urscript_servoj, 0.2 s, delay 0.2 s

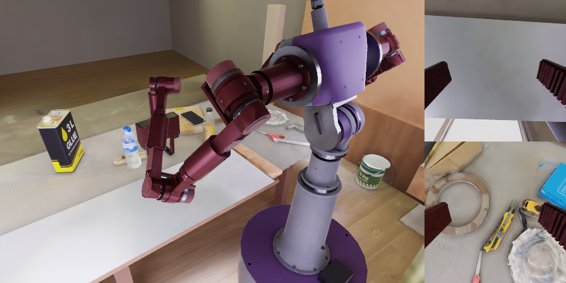R joints 158 -71 -111 -99 35 100 7, 560 -217 199, 50 20 -84, 37 -93 0, 92. L joints 34 67 -64 -111 -41 128 -42, 379 421 158, -1 2 -100, 3 -100 -2, 92. Camera -460 801 804, 67 -51 -55, -61 -79 0
servoj([2.7638, -1.2311, -1.9315, -1.7293, 0.6075, 1.7524, 0.1222]) # right
rq_move(0) # right
servoj([0.5982, 1.1678, -1.1184, -1.9450, -0.7197, 2.2388, -0.7285]) # left
rq_move(0) # left

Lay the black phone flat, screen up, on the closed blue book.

servoj([2.7805, -1.4189, -1.9681, -1.5748, 0.4105, 1.6486, 0.1586]) # right
